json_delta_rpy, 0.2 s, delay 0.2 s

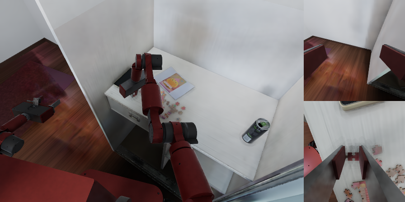R 615 -1 33, 14 20 -97, 82 -57 0, 23. L 462 410 44, 92 -3 -40, -2 -100 1, 92. Camera 54 -236 802, 57 13 -81, 23 -97 0

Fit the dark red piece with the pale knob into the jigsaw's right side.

{"right": {"position": {"x": -1.8, "y": -7.3, "z": 1.7}, "rotation": {"roll": 0.2, "pitch": -0.1, "yaw": -8.3}, "grip": 0.13}}
